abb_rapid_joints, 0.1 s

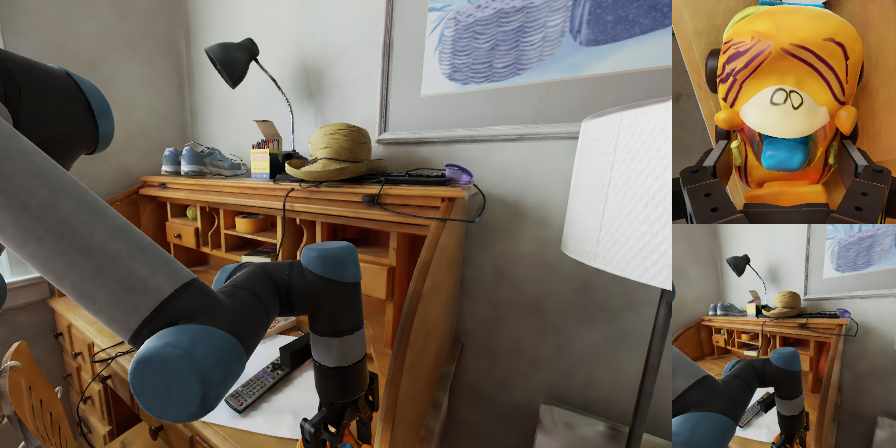R joints -245 -48 86 -135 -95 -144, 410 -602 50, -3 -14 -99, 98 -19 0, 64. Camera 124 -753 444, 83 52 -18, 53 -85 1
MoveAbsJ [-244.7,-47.7,86.1,-134.7,-94.7,-144.1], vmax, fine, tool0;
g_MoveTo 64.3;

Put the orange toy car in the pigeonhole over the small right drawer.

MoveAbsJ [-244.5,-48.8,86.3,-133.7,-94.7,-143.9], vmax, fine, tool0;
g_MoveTo 24.0;
